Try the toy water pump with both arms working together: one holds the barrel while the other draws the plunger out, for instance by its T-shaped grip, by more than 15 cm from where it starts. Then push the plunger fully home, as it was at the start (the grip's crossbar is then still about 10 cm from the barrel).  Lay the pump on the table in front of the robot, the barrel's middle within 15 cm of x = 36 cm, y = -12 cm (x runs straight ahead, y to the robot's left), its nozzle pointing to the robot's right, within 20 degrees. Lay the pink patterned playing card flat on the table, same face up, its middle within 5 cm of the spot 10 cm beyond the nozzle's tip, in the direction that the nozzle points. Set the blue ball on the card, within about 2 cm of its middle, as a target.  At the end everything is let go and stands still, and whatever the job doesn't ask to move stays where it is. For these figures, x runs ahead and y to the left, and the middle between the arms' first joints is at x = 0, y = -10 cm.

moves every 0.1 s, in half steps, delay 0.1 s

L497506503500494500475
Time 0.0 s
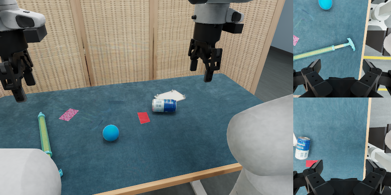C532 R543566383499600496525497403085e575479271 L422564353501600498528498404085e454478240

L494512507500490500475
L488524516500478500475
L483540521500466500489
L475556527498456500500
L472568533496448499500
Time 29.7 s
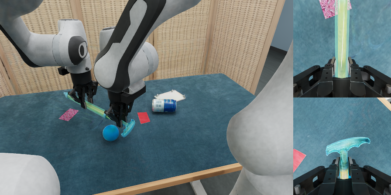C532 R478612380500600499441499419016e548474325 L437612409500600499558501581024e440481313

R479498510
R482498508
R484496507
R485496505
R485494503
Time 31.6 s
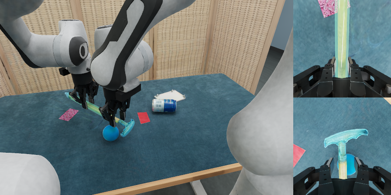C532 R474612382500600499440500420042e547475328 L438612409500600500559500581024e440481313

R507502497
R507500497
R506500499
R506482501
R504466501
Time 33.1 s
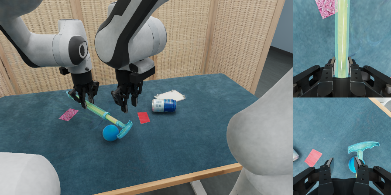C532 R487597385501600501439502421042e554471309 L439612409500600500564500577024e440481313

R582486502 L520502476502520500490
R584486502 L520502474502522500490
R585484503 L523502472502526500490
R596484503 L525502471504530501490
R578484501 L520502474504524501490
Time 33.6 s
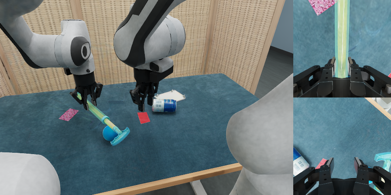C532 R502597387502600501439502421042e557471303 L442612405500600499575501566024e441480311

R582484500 L520502474504524501490
R584484500 L521502472504526501490
R594486501497496503500 L523502470504530501490
R576486499497496503500 L520502476504524501490
R580486499497496503500 L520502474504526501490
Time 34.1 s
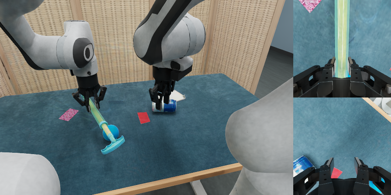C532 R518597389502600501439502421042e560471298 L446612401500600498586501551024e442478308

R582484500497496503500 L520502474506528501490
R594484502497496503500 L523502470506532501490
R578484501499496504500 L518502475504524501490
R582486500500494502500 L520500474504524501490
R587486497500494502500 L520500474504526501490
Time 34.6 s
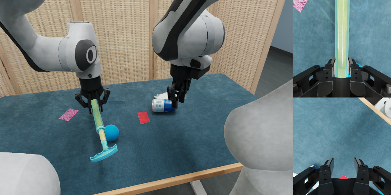C532 R532597391501600500438501422042e562471295 L450612397500600498593500536024e443477306

R599486498500494500500 L523500470504530501490
R583486496500494500500 L520502476506524501490
R585486494500494502500 L520502474506526501490
R588486493500494502500 L522502474504528499490
R598486493500494502500 L525502471504532499490
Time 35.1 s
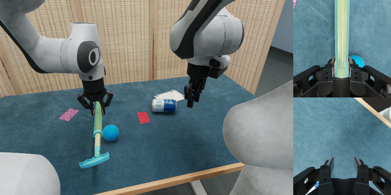C532 R546597392501600500438501422042e563472292 L453612393500600498598500519024e444476303

R579486493500494500500 L522500476504524501490
R582486490500494500500 L522500476506524501490
R585486488500492500500 L524500475506526501490
R595486486500492502500 L525500471506532501490
R579486487500494502500 L522500474504524501490
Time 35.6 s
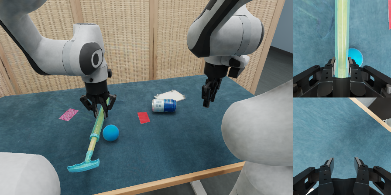C532 R561596392501600500438501422042e564472291 L457612389500600498600500501024e445475301

R581486485500494502500 L522500474504526499490
R584486482500494502500 L525500473504528499490
R592486482500494502500 L527500471504530499490
R576488482500494502500 L524500475504524501490
R578486481500494502500 L524500475506524501490
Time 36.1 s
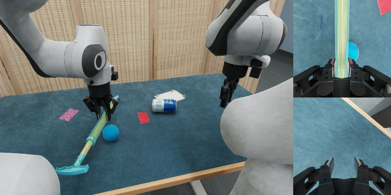C532 R577596392501600500438501422042e565472290 L461612385500600498599499483024e447474298

R582486479500494502500 L526500475506528499490
R593486480500494502500 L527500471506532499490
R576486482500494502500 L522500476504524499490
R580484483500494502500 L522498474504524501490
R584484484500494502500 L524498475504526501490
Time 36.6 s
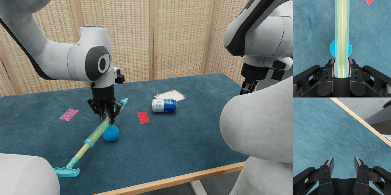C532 R591596388501600500438501422042e565472290 L465612382500600498594499466024e448474295

R596484484500494502500 L527498471504530501490
R581484487500494502500 L524500475504524499490
R585488488498494502500 L525500471506528499490
R589490487498494502500 L527500469506534499490
R583492488496494501500 L525500469506532499490
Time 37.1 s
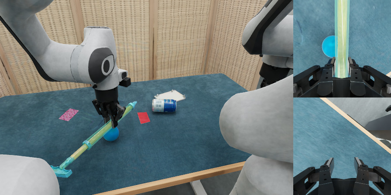C532 R605595385501600502438502422042e566472289 L468612378500600498587499450024e449473293

R576496488496494501500 L533498464504538501490
R568498491496494501500 L535498461504544501490
R548498494496494501500 L540498458506548499490
R535498500496494501500 L543498454506552499490
R524498501496494501500 L541498452506552499490
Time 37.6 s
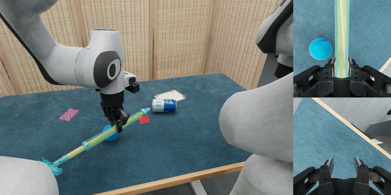C532 R615595383501600502438502422042e567472291 L475612372501600498570498428024e451472289

R520496502496494501500 L540496451506552499490
R518496502496494501500 L539504455506552499490
R518496502496494501500 L536510457506550501490
R516496500496494501500 L528540467506538501490
R511498498 L520562476504526499490
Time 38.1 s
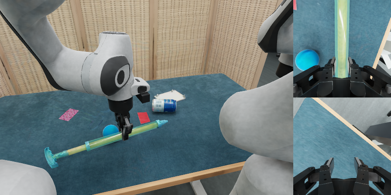C532 R616594384501600501439501421042e567472292 L482613364500600498542498409024e453472285

R506500499 L509564486504516499490
L506572493502510500490
L506572499
R494500499 L505568505
R494498499 L505560507
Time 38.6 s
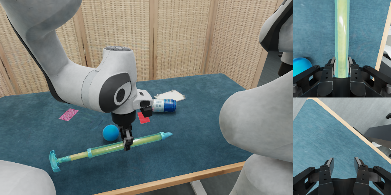C532 R618595384501600499440500420042e568471294 L483622361500600500532500405024e453473291

R494498499 L505552507
R496498501 L506542510
R496498501 L508536510
R496498501 L510530510
R496498501 L512530511
